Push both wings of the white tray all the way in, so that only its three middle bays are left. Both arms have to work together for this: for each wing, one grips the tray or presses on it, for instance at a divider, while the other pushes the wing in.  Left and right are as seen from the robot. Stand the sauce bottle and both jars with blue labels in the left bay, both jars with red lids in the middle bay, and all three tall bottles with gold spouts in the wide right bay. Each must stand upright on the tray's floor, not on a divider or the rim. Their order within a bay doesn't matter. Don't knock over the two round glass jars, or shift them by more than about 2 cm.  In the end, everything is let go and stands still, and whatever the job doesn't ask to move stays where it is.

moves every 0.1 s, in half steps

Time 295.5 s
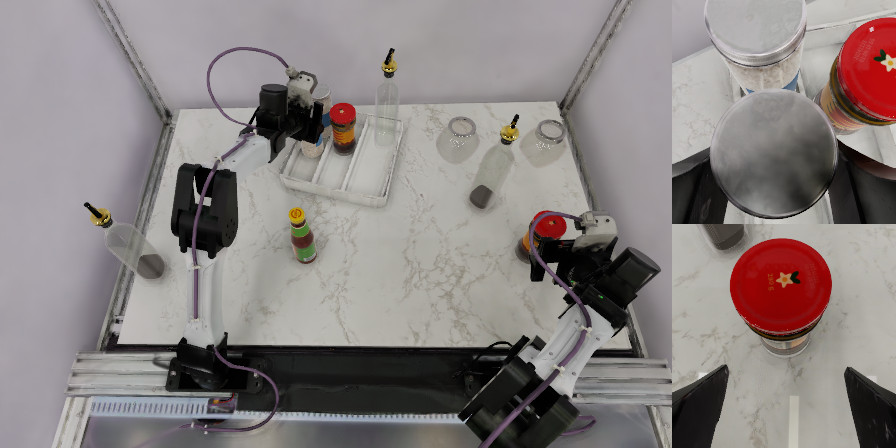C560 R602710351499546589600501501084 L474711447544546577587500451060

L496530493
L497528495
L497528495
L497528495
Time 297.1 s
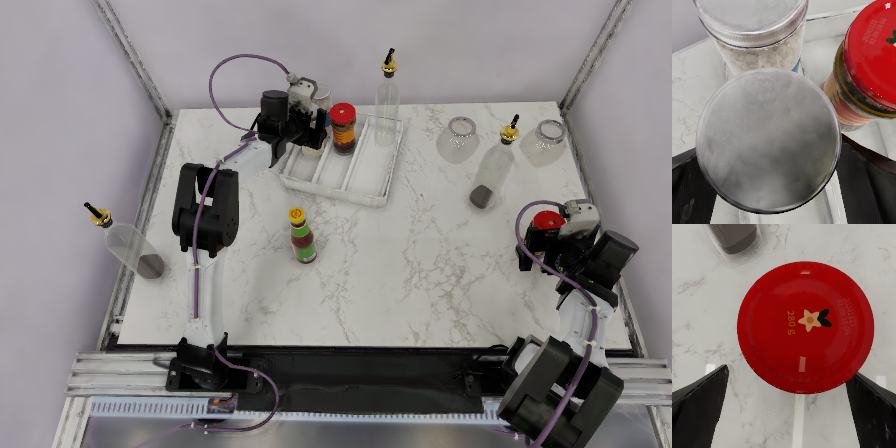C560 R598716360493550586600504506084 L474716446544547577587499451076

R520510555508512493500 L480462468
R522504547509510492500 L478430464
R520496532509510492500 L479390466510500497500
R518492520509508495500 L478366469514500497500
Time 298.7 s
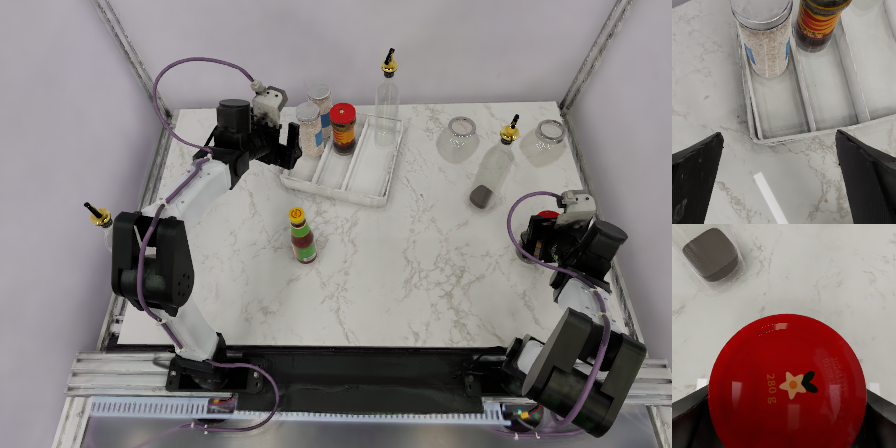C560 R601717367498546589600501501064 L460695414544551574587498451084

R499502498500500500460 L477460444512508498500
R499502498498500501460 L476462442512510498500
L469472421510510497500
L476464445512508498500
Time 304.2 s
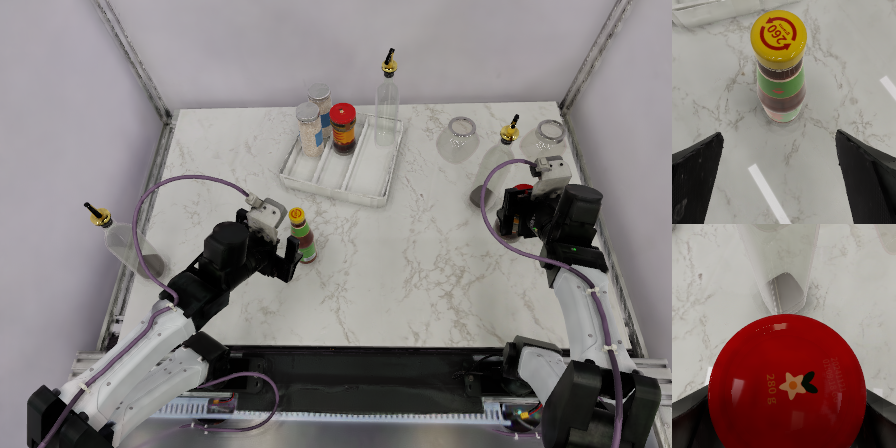C560 R582700372489549586599501512064 L462700355548547574584500446084

R447484544503514498490
R443476549506514499490
R442462556511514499490
R443452562515514498490
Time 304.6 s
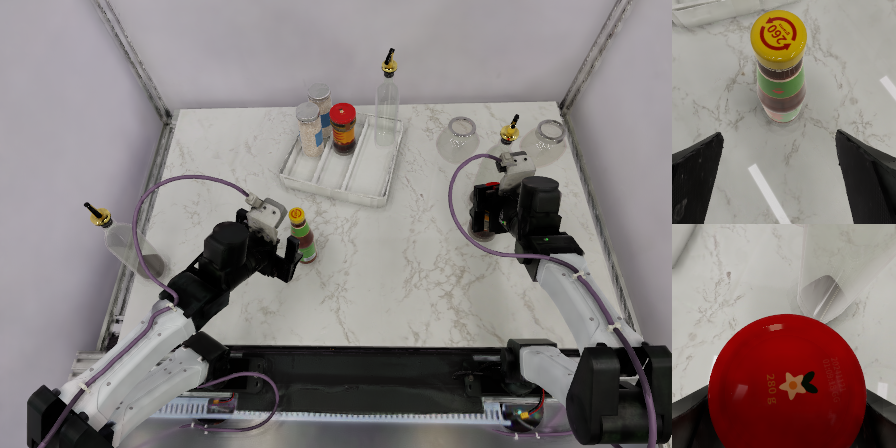C560 R569703377486553583599502515064 L462700355548547574584500446084

R442448565515514498490
R442450565516514500490
R442452563516516500490
R439454562514516501490
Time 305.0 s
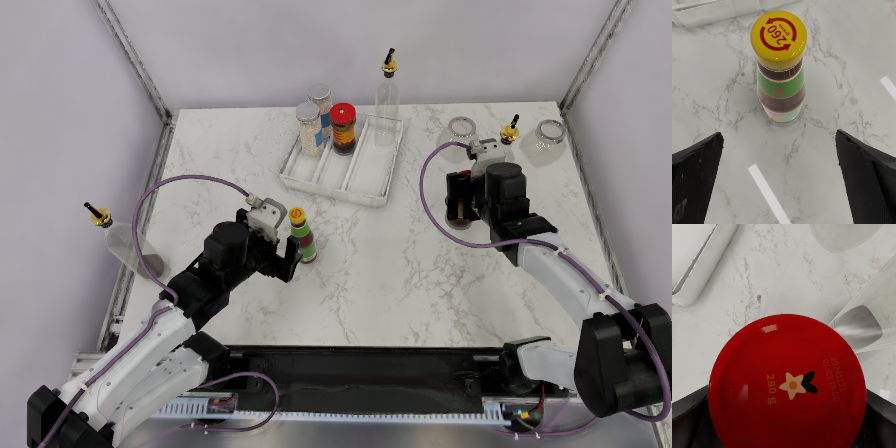C560 R556702384484553583598501518064 L462700355548547574584500446084

R439456562513514499490
R437454563514514501490
R438452565516514500490
R437454563514514501490
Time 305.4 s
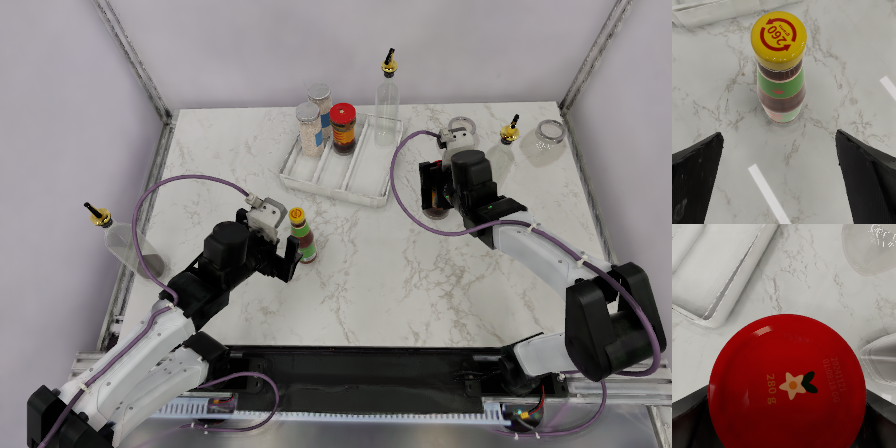C560 R544701391483553583598500520064 L462700355548547574584500446084

R437454563514514501490
R435454564514514501490
R437456563514514501490
R436458562514514501490
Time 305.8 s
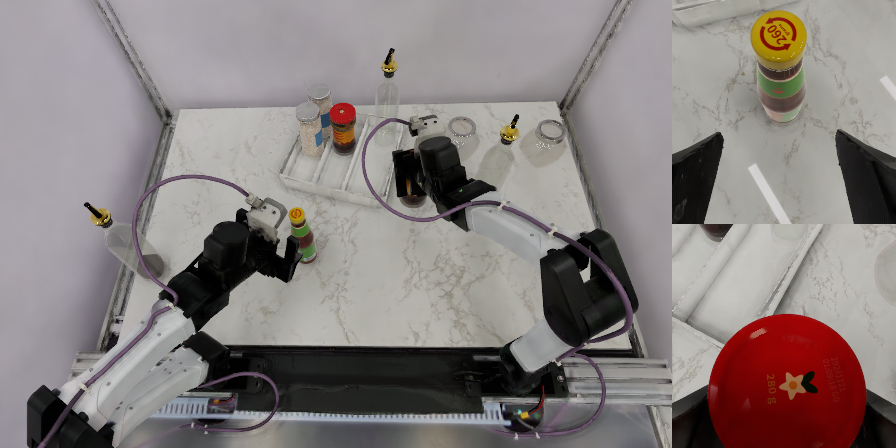C560 R531700399481553583598500522064 L462700355548548574584500446084

R436460562513512502490
R436462562513512502490
R436462562512512500490
R436466557511512499490
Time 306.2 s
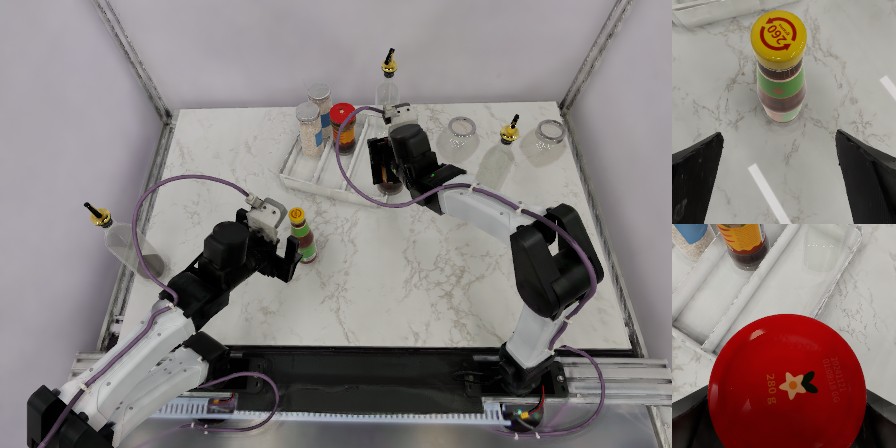C560 R518699408479551584597501524064 L462700355548548574584500446084

R437468554509512500490
R439472551506512499490
R441478550505512497490
R442480551505512497490
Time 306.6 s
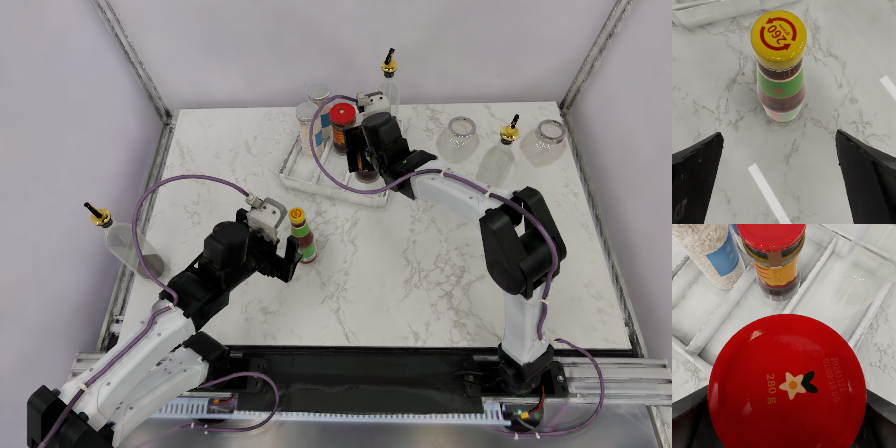C560 R505699416476549584596501527064 L462700355548548574584500446084

R443482549505512497490
R442486547504512495490
R443488546504512495490
R449488543504512495490
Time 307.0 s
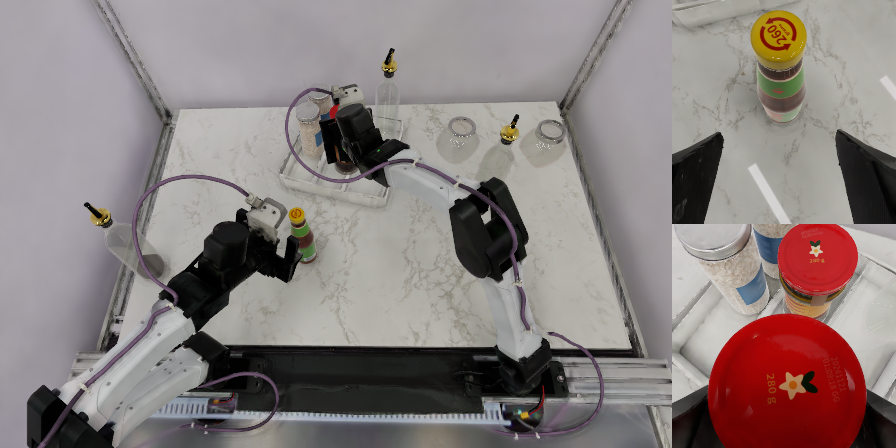C560 R493702425474549583596501529064 L462700355548548574584500446084

R460498534502512496490
R470506528502512496490
R490498515502514496490
R504486507504514495490
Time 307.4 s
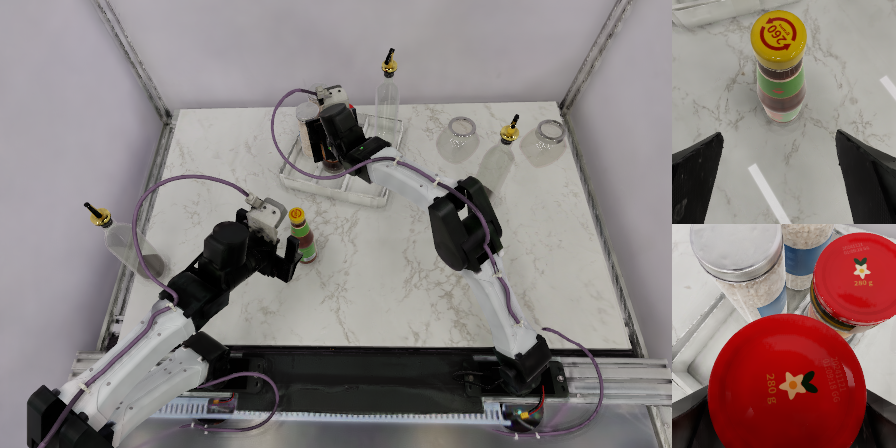C560 R486708429474550582595501530064 L462700355548548574584500446084

R512470500505516497490
R513456502509516500490
R511452503509514500490
R511452503509514500490
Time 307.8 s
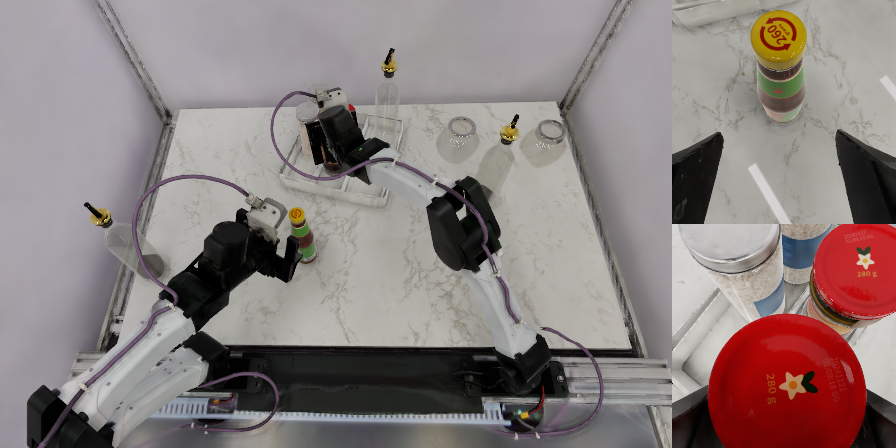C560 R486709429475551582596500529064 L462700355548548574584500446084

R511474503509514500490
R511500503509512500490
R513532502506508499490
R514550504504506500490
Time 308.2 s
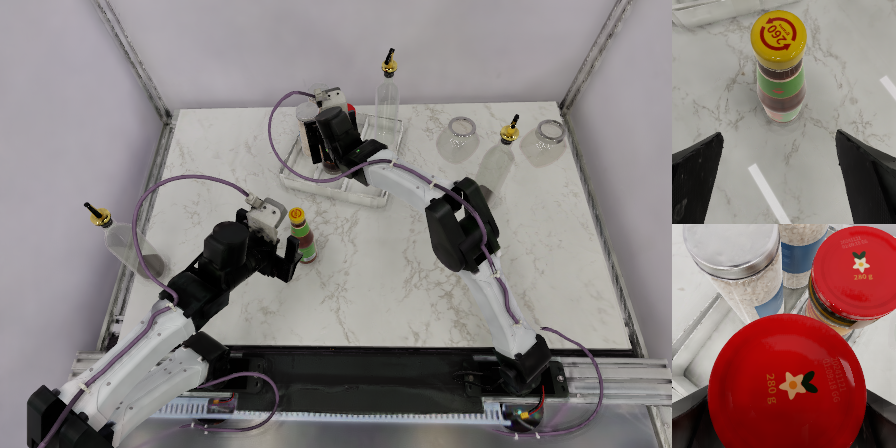C560 R486709429478550584597499526064 L462700355548548574584500446084

R513548502504506500490
R512546505504506500490
R508542507505506502490
R508546507505506502490
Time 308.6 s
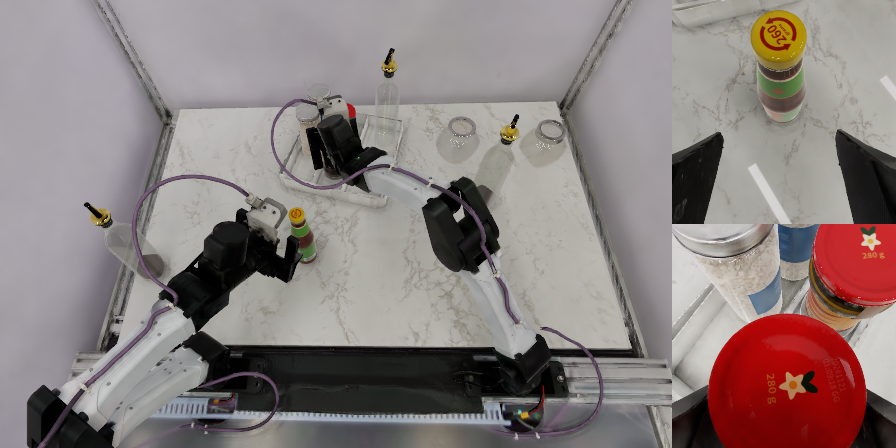C560 R486713428477549584597500526064 L462700355548548574584500446084

R510552506
R511556503
R511556503
R513552502
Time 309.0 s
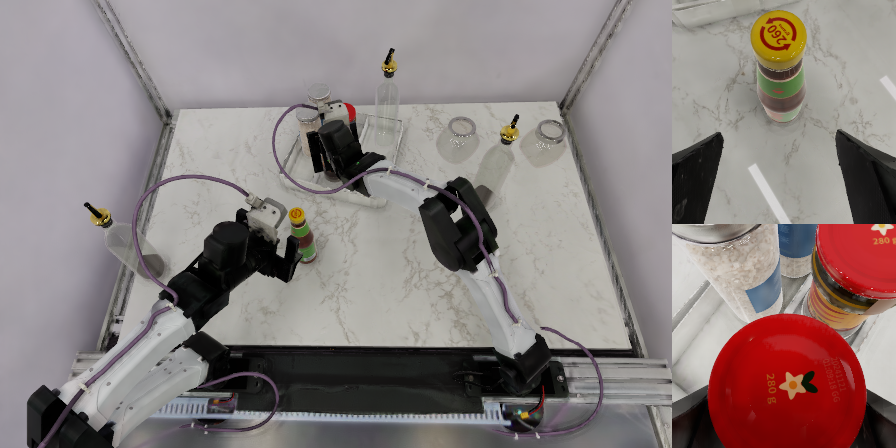C560 R486716429477548585597500526064 L462700355548548574584500446084

R513550502
R513554499
R515554498498504497490
R514556497497504495490
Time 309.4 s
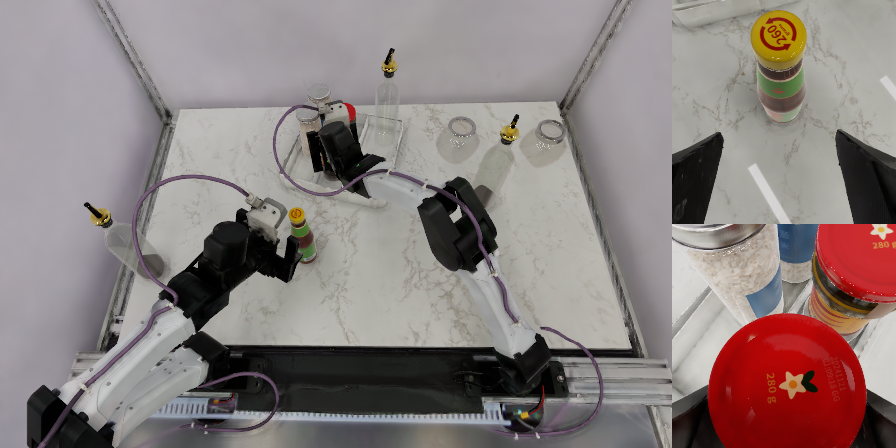C560 R486716430477545586597501525064 L462700355548548574584500446084

R516556496494504494490
R516556496494504494490
R517556493493504492490
R517556493493504492490
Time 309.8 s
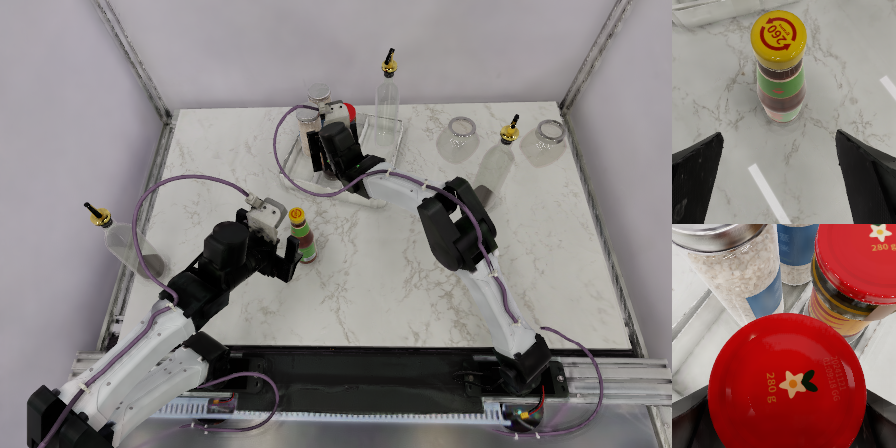C560 R486716430477544587597502525064 L462700355548548574584500446084

R517556493493502492490
R516554491491502492490
R515554489490502490490
R513552486487500489490
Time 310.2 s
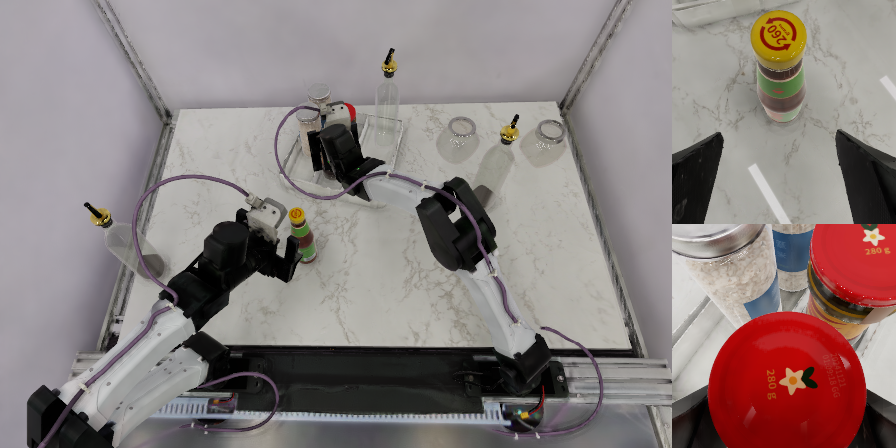C560 R486716431478541588597502523064 L462700355548548574584500446084

R512552484487498489490
R512550484485498490490
R509550483485498490490
R508550482485498490490
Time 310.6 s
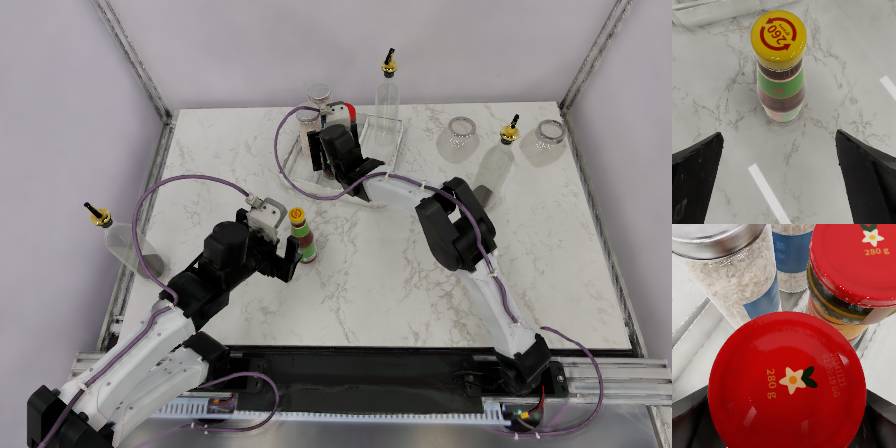C560 R486716431478541589597502523064 L462700355548548574584500446084

R508550482485498490490
R508520482485498490516 L511510515
R509492483485498490516 L520518530
R509494483485498490517 L530526545
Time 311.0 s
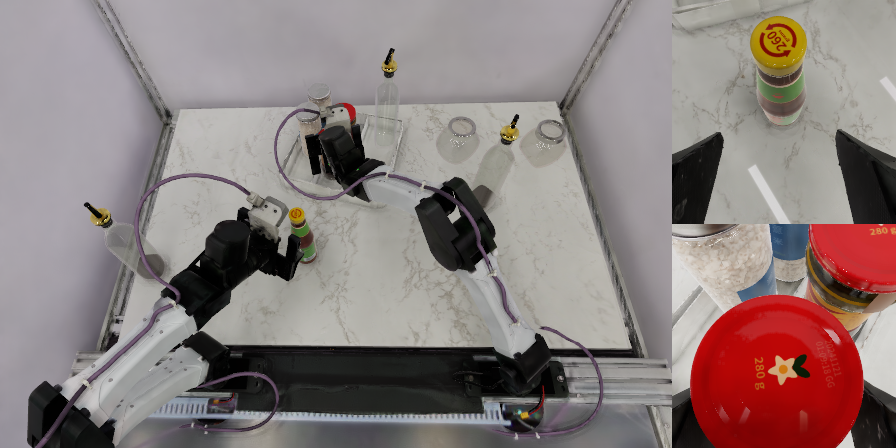C560 R487720429480546586597499523078 L463701357548548574584500446084

R504478491493498495500 L537532553
R499446489 L538524554504500495500
R495426482507498508500 L538516554508500493500
R498412469508498507500 L533504550511500491500
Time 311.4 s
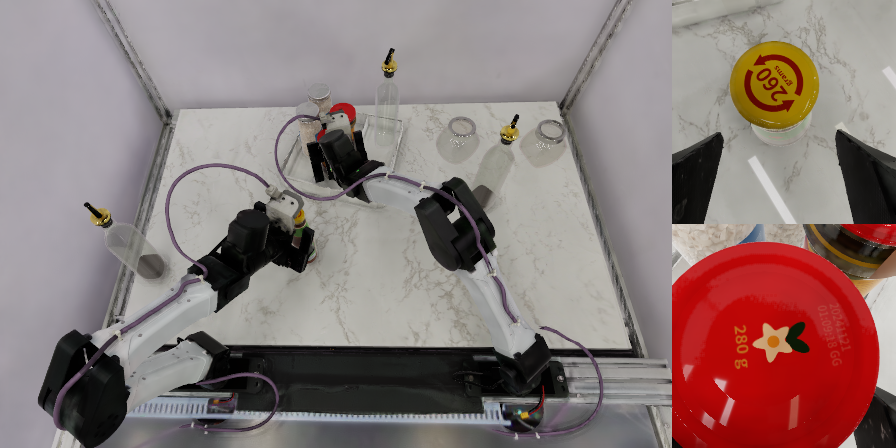C560 R489724426482552583597496523080 L468709364546553571584500446084

R506398458509498508500 L527500544511500491500
R503366457512498509500 L520490530509500492500
R495358475517500513500 L512484521510500494500
R493344479518502515500 L508482514509500495500
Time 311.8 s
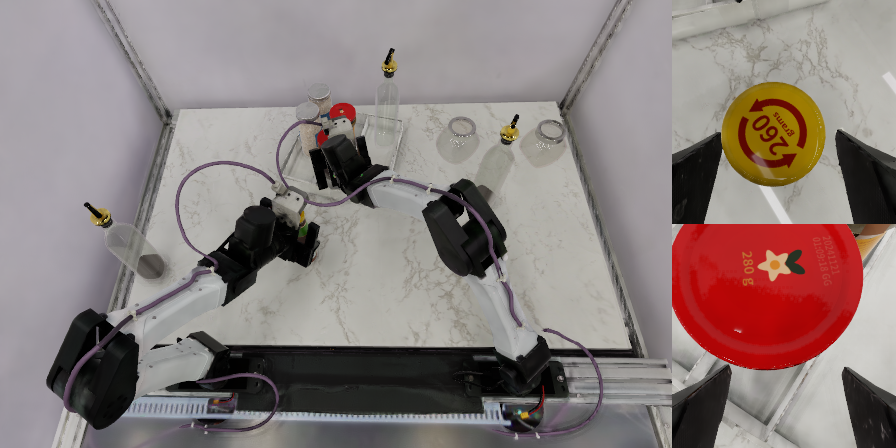C560 R491720420481553583597496525080 L470710367547551573584500446084

R499346473514502513500 L506486510507500496500
R505348460510502510500 L505488509505500497500
R516342454512502509496 L504490507
R513362465512502509500 L504492507
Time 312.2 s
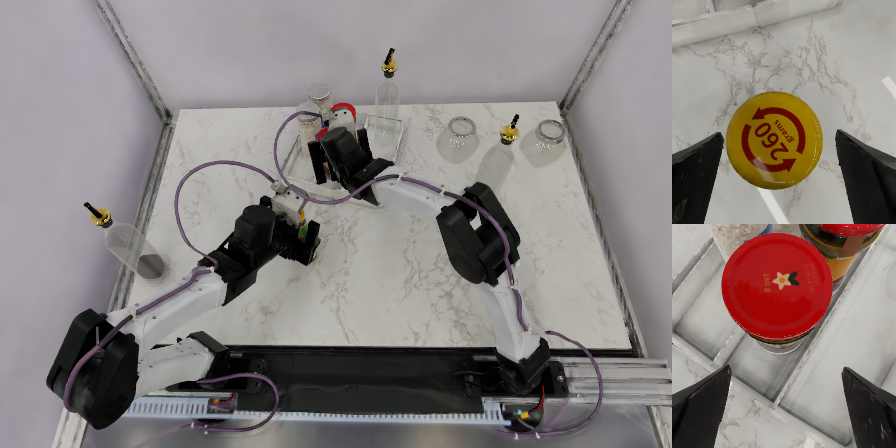C560 R491709415481552583597497524079 L471709368547549573584500446084

R523366464514502508500 L503496505
R520388475512502509500
R543402466514504508500
R561398465518506511500
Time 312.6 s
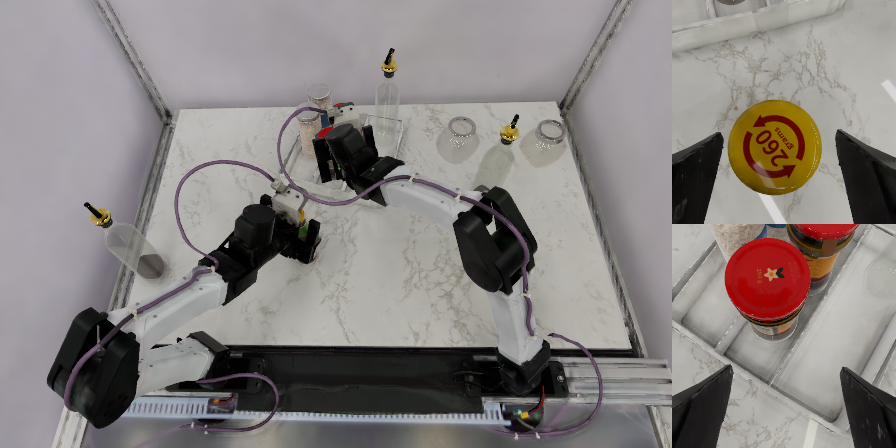C560 R495703410482552584597496524077 L471709368548548574584500446084

R578394463522508510500
R581378472529508515500 L499502498500500500460
R586372486536510519500 L497502499500500500460
R591380490538510518500 L497502499500500500460
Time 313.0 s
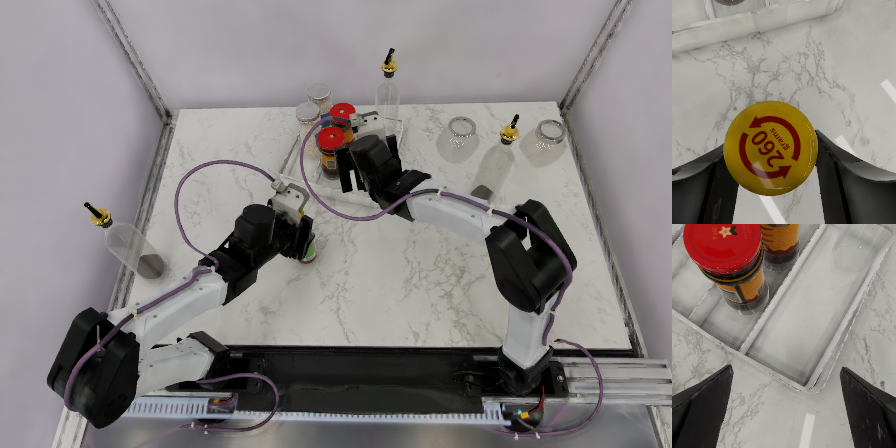C560 R508700403484549586598496520077 L471709368548547574584500445049

R562392499534508515500 L497502499500500500460
R558398497533506513500 L497502499500500500460
R561398493533506513500 L497502499500500500460
R581404484532508512500
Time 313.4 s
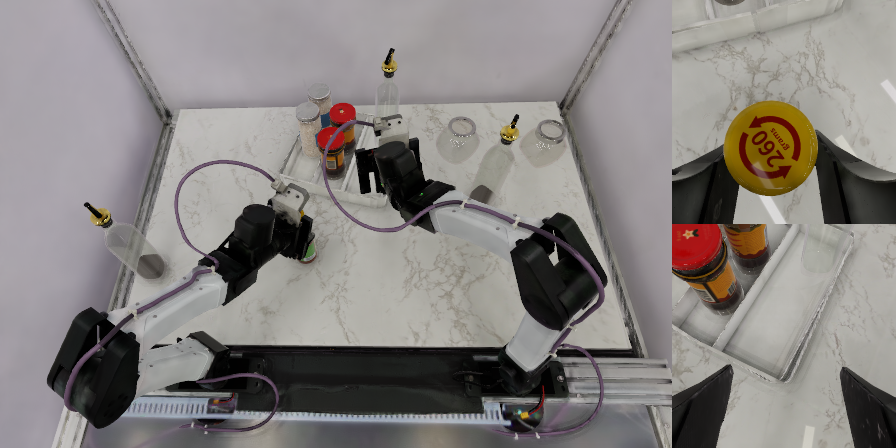C560 R518697400487544589599496517077 L471709368548548574584500445048

R564402491530506513500
R561396493533506513500
R561402491535504513500
R579412481533504509500
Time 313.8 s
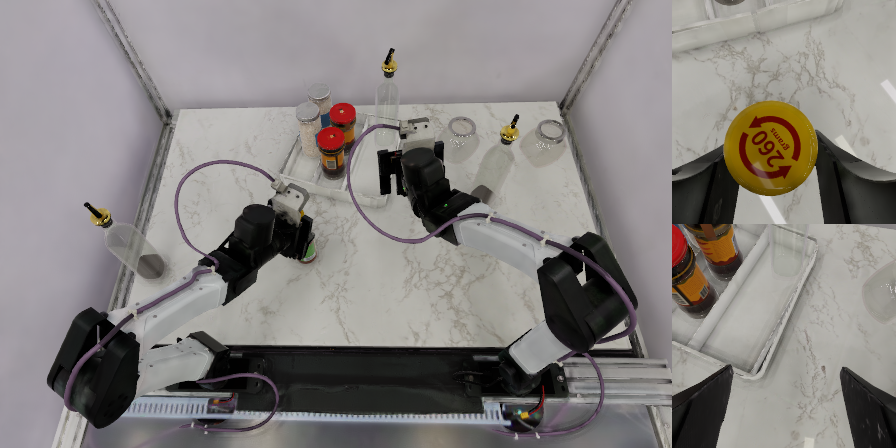C560 R529694397491537592599496511077 L471709368548548574584500445048

R560414489530502508500
R556406489531500510500 L499494498
R553410488532498512500 L499486498
R573420479531500510500 L499478498
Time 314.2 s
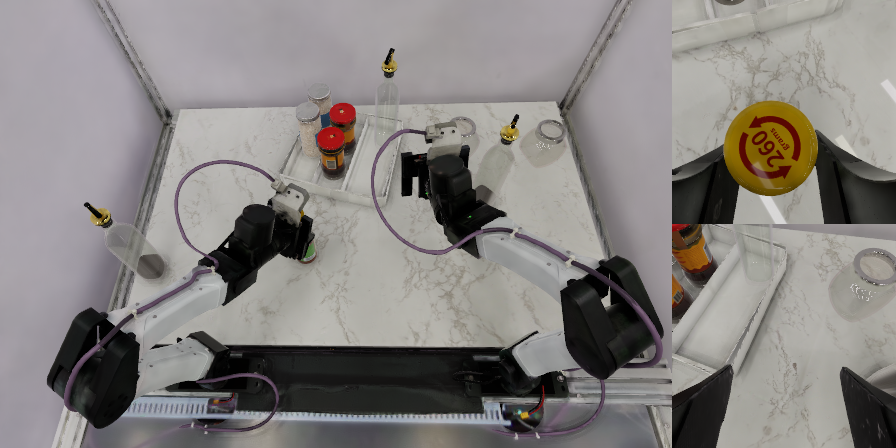C560 R541690394494531595600497507077 L471709368548548574584500445048

R556422485528500509500 L501476497
R552416487532498507500 L503462501
R551418485532496507500 L504448502
R571426478531498506500 L504434507
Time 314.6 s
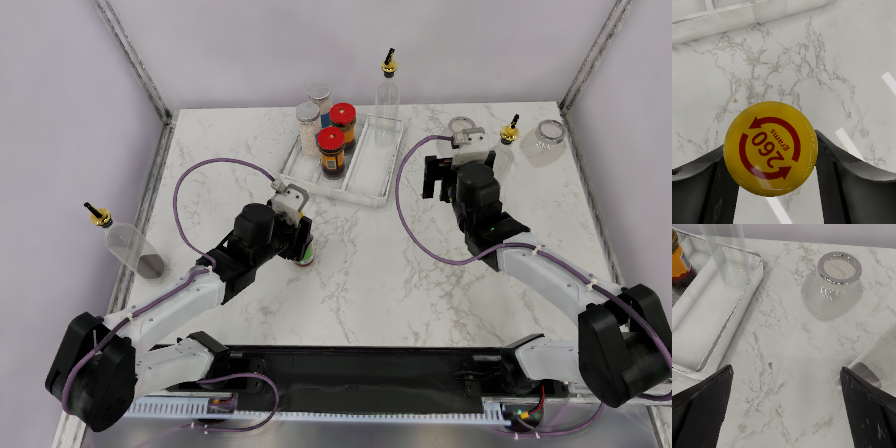C560 R552688391497526597600498503077 L470709367547552572584500445048

R554426486528498505500 L506434510504500495490
R549420486531496506500 L509418516509500492490
R548424484531496503500 L513404518515500489490
R565430477531498503500 L516392521516500488490
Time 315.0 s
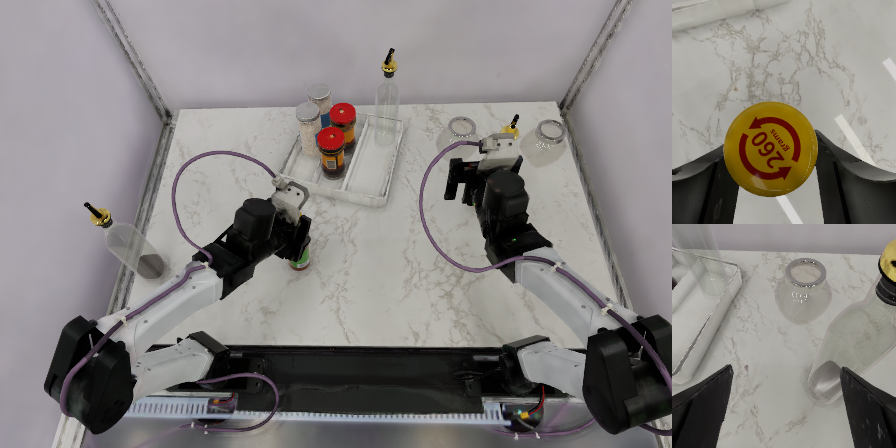C560 R563686388501520598600499499077 L469706365545556569584500445048

R552428482529498502500 L517396522518500487490
R540424489531494501500 L515402522518500487490
R531430494530492499500 L512414521516498488490
R535438492527492499500 L510418517515498489490
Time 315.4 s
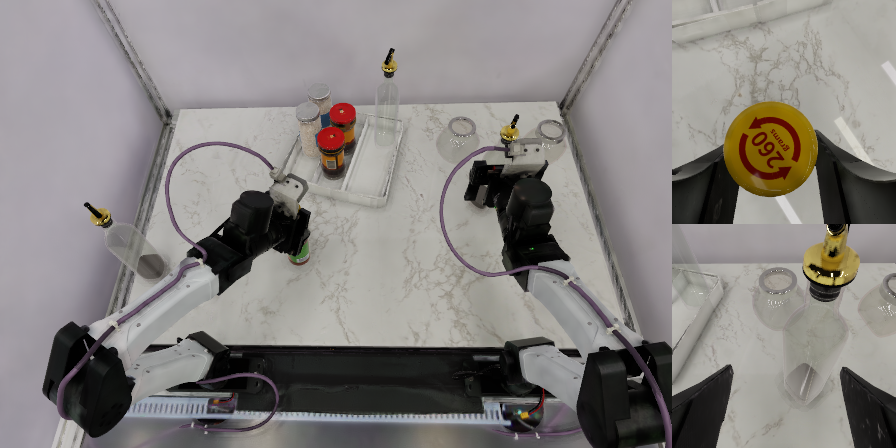C560 R572684386504515599600500496077 L469701366545556569584500445048

R533438493527494499500 L513416518516498488490
R520432495527492499500 L513414523518498487490
R507432496526492497500 L513418523520498486490
R504436502524492498500 L513424523520498486490
